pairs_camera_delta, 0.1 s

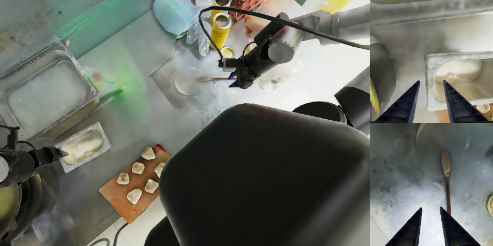R 183 -166 780, -41 22 88, 0 -97 24, 34. L -437 121 675, 3 -2 100, 85 -52 -4, 45. Camera 784, 0 -21 -98

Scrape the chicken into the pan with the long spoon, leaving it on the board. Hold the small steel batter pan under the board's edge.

R: position x=+46 y=-34 z=+32 rotation rx=+2.3 ry=-1.0 rz=-0.6 grip=-1 | L: position x=+0 y=+1 z=+9 rotation rx=-0.2 ry=+0.2 rz=-0.1 grip=-1
